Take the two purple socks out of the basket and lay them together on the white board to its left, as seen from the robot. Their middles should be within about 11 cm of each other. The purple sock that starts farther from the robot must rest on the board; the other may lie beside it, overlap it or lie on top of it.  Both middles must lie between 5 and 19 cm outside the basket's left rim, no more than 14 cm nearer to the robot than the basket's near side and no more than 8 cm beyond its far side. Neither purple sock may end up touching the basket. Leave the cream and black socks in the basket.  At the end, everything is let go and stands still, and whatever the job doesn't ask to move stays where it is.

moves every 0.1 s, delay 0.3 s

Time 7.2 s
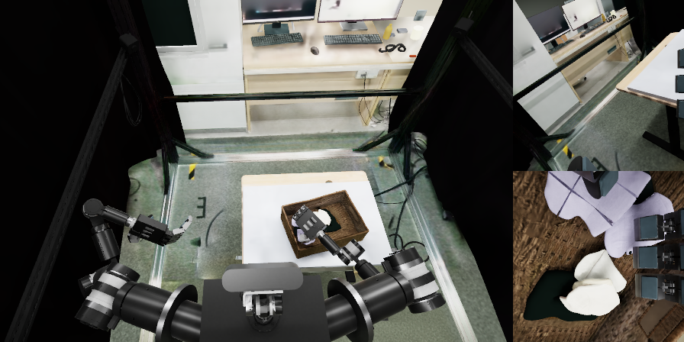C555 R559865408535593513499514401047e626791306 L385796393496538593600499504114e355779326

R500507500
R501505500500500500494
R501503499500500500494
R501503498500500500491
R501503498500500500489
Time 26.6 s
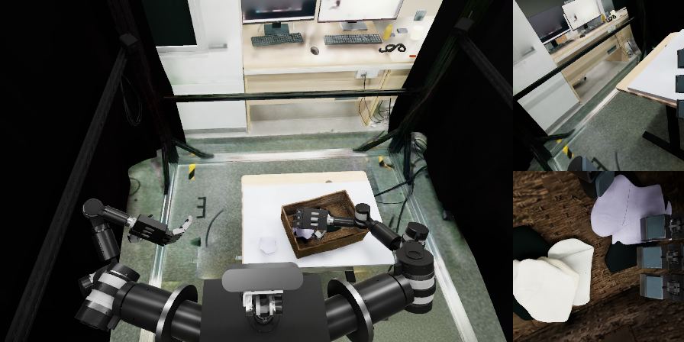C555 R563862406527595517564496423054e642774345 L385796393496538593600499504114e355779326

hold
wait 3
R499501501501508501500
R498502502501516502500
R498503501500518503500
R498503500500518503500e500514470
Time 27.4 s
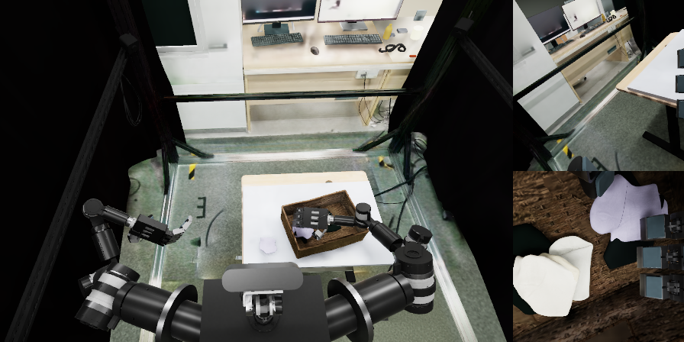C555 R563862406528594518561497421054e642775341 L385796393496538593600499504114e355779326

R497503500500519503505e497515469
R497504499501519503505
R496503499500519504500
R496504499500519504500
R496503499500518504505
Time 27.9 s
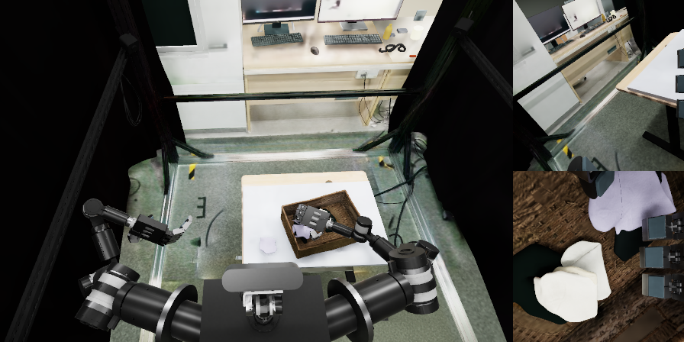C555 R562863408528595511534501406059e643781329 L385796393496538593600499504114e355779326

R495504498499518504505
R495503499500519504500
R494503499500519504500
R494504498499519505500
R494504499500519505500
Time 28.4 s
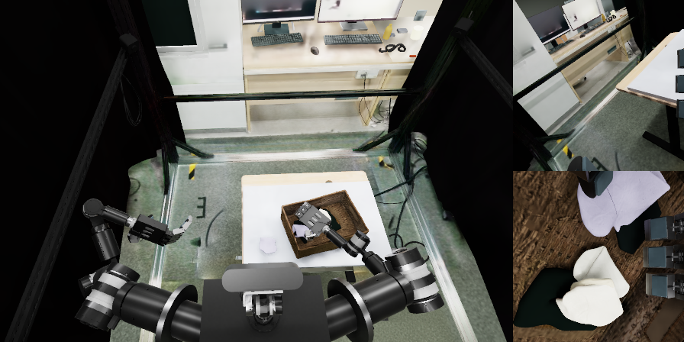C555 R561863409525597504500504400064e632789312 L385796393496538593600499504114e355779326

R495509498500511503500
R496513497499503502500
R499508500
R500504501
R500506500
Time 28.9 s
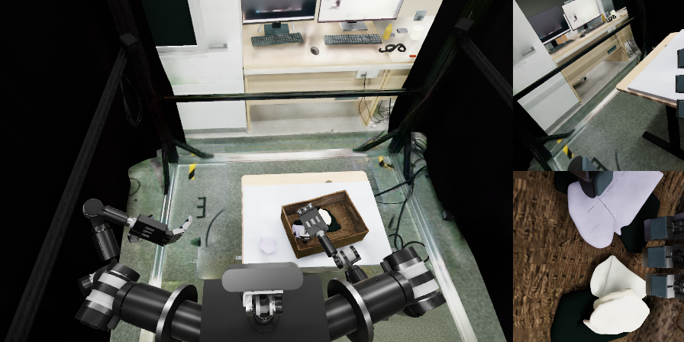C555 R558867409518598498473503404064e611793299 L385796393496538593600499504114e355779326

R500505499
R501503499
R501503499500500499488
R501503498500500499488
R500503497500500499492
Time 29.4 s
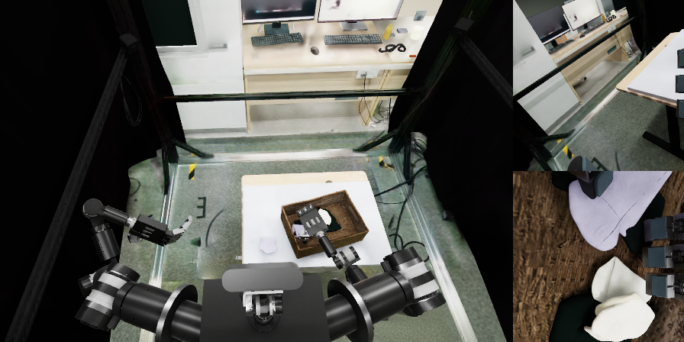C555 R558868410518598498473503404063e610793300 L385796393496538593600499504114e355779326

R500503497500500500489
R501504497500499500493
R500503498500500500489
R500504498499500499492
R500504498499500499489
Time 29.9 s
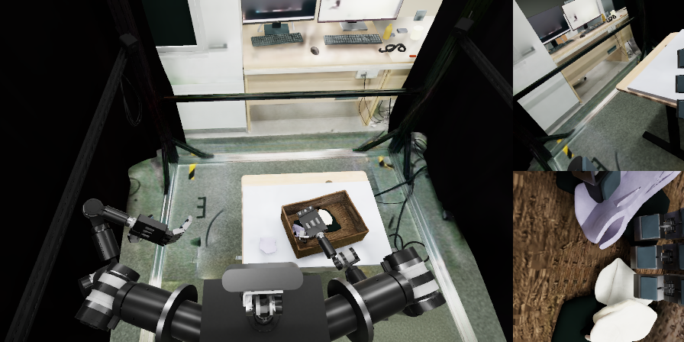C555 R558870408518598499473503404030e610793300 L385796393496538593600499504114e355779326

R501505497500500500491
R501506497500500500489
R501504498
hold
R501495500
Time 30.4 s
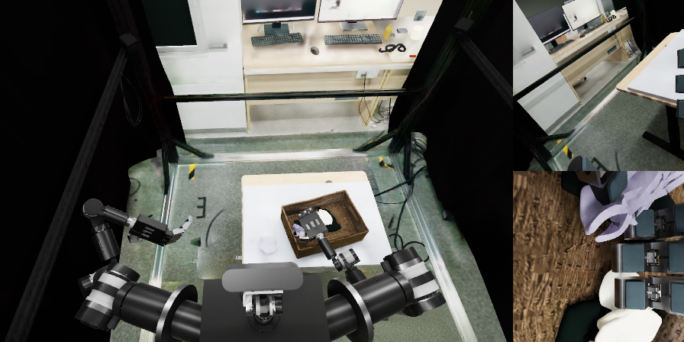C555 R558871408518598498473503404012e610793300 L385796393496538593600499504114e355779326

R501489500
R500488499
R500487499
R500486499
R500486499
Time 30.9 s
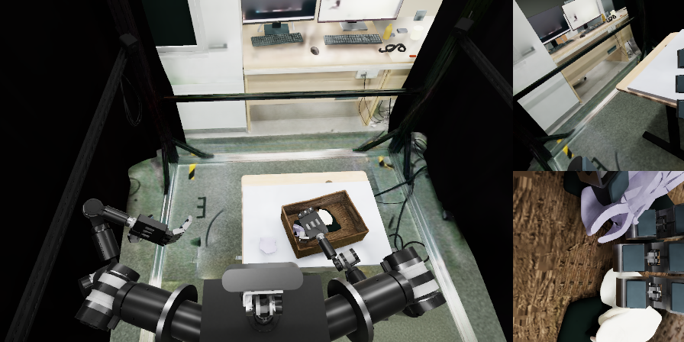C555 R559869407519598498473503404012e611793298 L385796393496538593600499504114e355779326

R500491500
R500491500
R500487500
R500486500
R501487499
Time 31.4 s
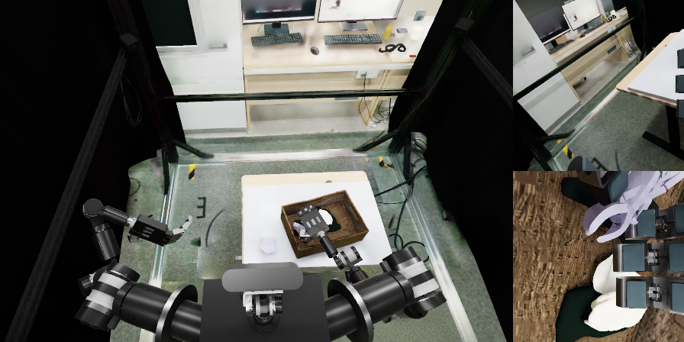C555 R559863407520598498473503404012e613793296 L385796393496538593600499504114e355779326

R500486499
R500486499
R500491500
R500491500
R500488500
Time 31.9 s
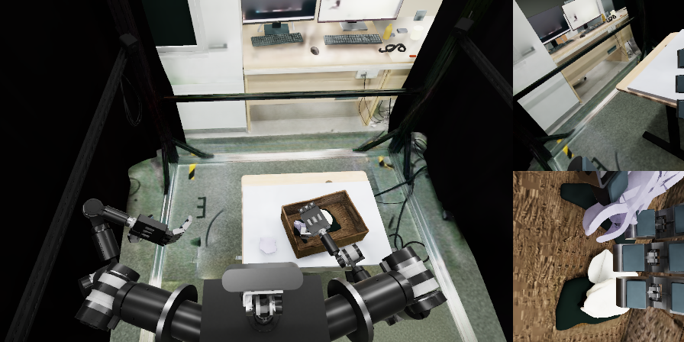C555 R559855407520598498473503404012e616792294 L385796393496538593600499504114e355779326

R500486500
R500486500
R500486499
R500486499
R500491500
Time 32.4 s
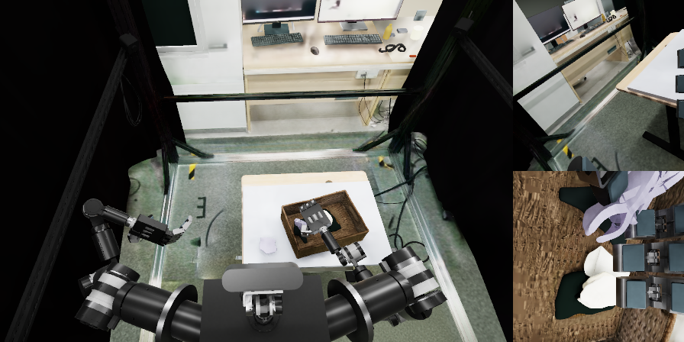C555 R559849407520598498473503404012e619792293 L385796393496538593600499504114e355779326

R500490500
R500487500
R500486500
R500487499
R500486500
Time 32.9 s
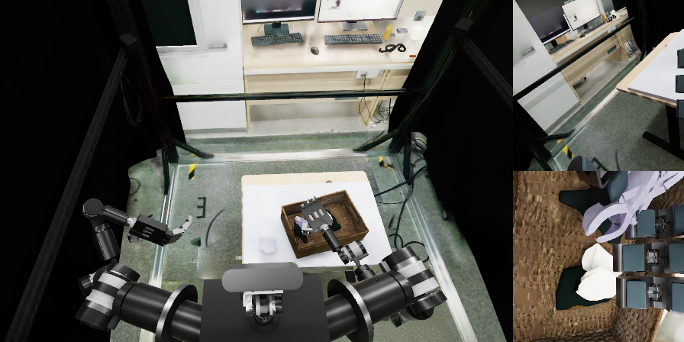C555 R559843407520598498473503404012e621792293 L385796393496538593600499504114e355779326

R500486500
R500490500
R498490500
R496488500
R496487500
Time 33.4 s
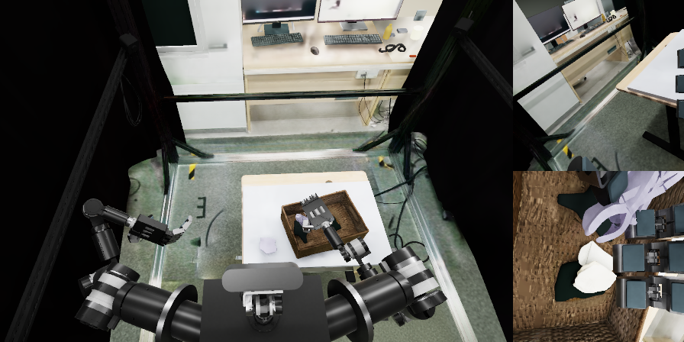C555 R559835407520598498473504404012e623791294 L385796393496538593600499504114e355779326

R496487501
R496486501
R496486501
R497492500e495501499
R499497500e495501497
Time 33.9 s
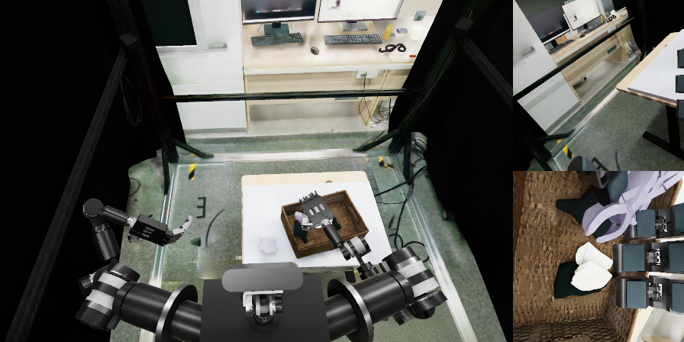C555 R557829407520598498473503404012e624791294 L385796393496538593600499504114e355779326

hold
hold
hold
hold
R485506500498499500500e490503505
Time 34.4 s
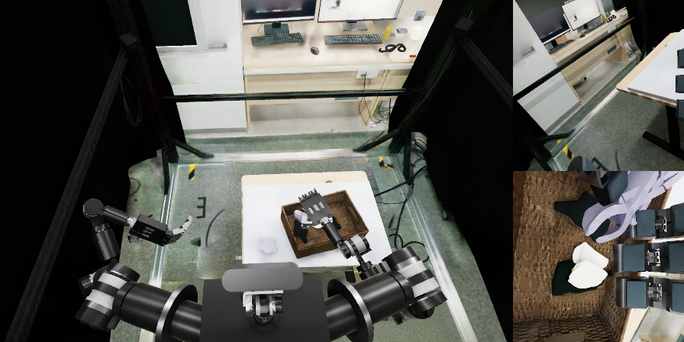C555 R557826407520598498473504404012e620792296 L385796393496538593600499504114e355779326

R445515498495495500500e464507517
R397516495493488499500e438508531
R370504490494483497500e424502541
R377490488497482495500e429494539
R418485491501487495500e452492527
R466491496501494498500e481496511
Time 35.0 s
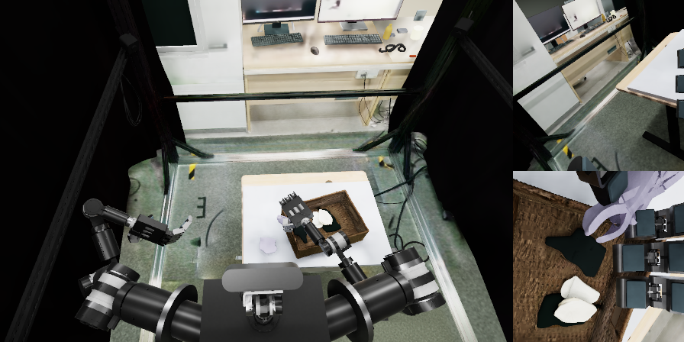C555 R521833403524597492488494401012e604793303 L385796393496538593600499504114e355779326

R494498500
hold
hold
hold
R500506500
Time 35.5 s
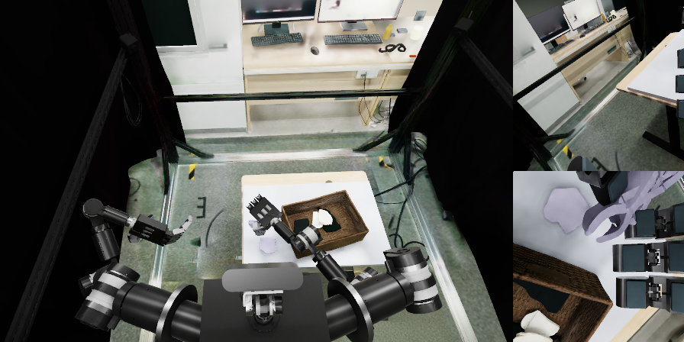C555 R500829400529596497500496400012e588792311 L385796393496538593600499504114e355779326

R500512500
R500514500
R500514500
R500514500
R500514499
R500514500
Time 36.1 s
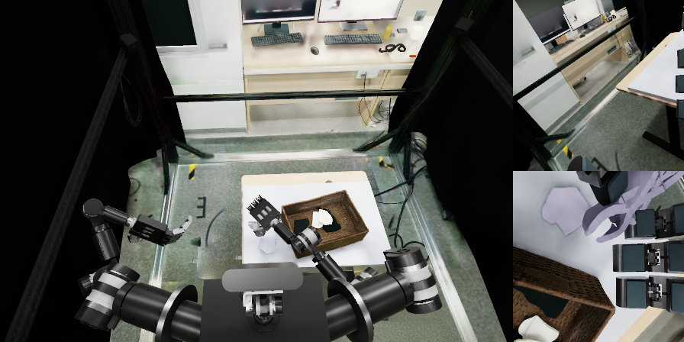C555 R500833401528596496500496400012e588792311 L385796393496538593600499504114e355779326

R499513500
R499513500
R500513500
R500514500
R500514500
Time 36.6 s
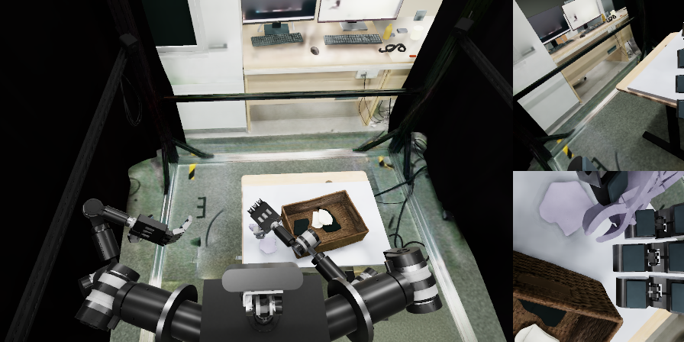C555 R500841401529596496500496400012e588792311 L385796393496538593600499504114e355779326

R500513500
R499513500
R499514500
R500513500
R500512500
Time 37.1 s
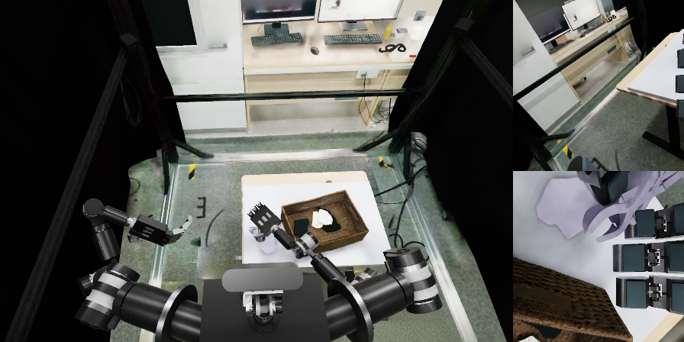C555 R500848400529596496500496400012e587792311 L385796393496538593600499504114e355779326

R499513501
R499514500
R500513500500501501500
R500513500
R499514500
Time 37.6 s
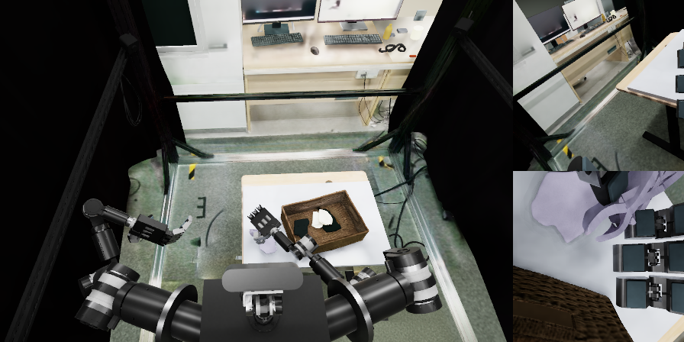C555 R500856400529596496500496400012e585791311 L385796393496538593600499504114e355779326

R499514500
R499511501
R501509505
R502508509
R503508512
